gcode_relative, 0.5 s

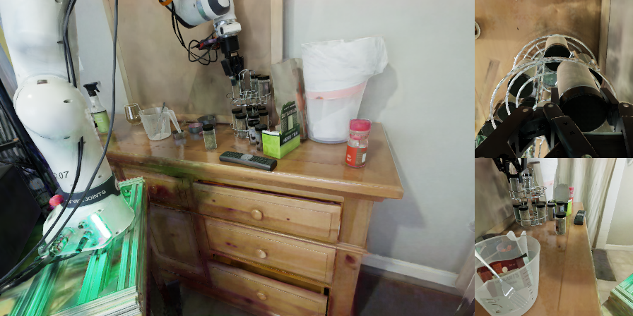R 525 343 214, 9 -10 -99, 74 67 0, 45. Camera 214 -590 360, 25 86 -45, 94 -33 -10

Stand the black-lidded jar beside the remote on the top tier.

G91 G1 X0.0 Y-0.1 Z-0.7 A0.2 B-0.3 C0.0 S59.9
